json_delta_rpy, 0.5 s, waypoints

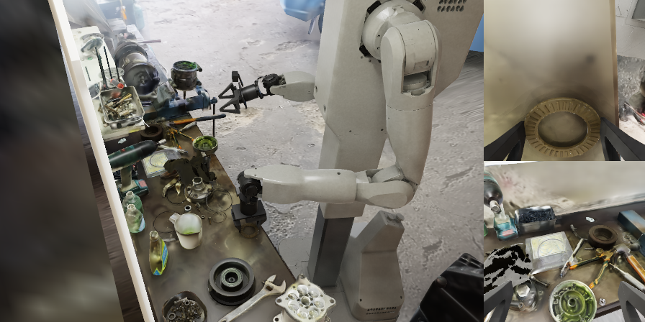R 455 -242 239, 94 2 -33, 2 -100 0, 89. L 386 209 16, -1 -1 -100, -98 -17 1, 63. Camera 474 1092 1059, -6 -76 -64, -100 7 0

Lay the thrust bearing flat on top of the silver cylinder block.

{"right": {"position": {"x": 0.0, "y": -0.1, "z": 0.0}}, "left": {"position": {"x": -14.0, "y": 49.4, "z": 82.7}, "rotation": {"roll": 0.3, "pitch": -0.1, "yaw": 0.9}, "grip": 0.63}}
